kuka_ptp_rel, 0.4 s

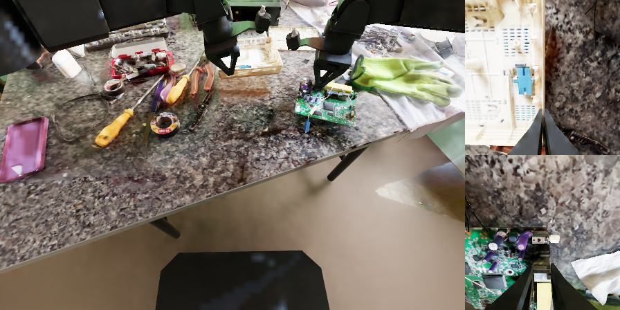R joints -87 32 106 -68 -82 35 69, 636 -197 39, 0 1 -100, 95 -30 0, 19. L joints 84 -17 -95 63 80 -38 -65, 647 29 66, 3 -23 -97, -100 -10 -1, 2. Torso joints 140. Base. Camera 220 27 392, 51 0 -86, -2 -100 -1

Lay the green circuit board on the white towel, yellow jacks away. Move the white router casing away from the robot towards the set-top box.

R: PTP_REL {A1 -0.77, A2 -0.09, A3 1.39, A4 -0.10, A5 -0.64, A6 -0.35, A7 -0.31}
R: GRIP(0.0)
L: PTP_REL {A1 -2.75, A2 0.72, A3 -0.79, A4 -1.93, A5 -3.04, A6 -0.50, A7 2.91}
L: GRIP(0.0)
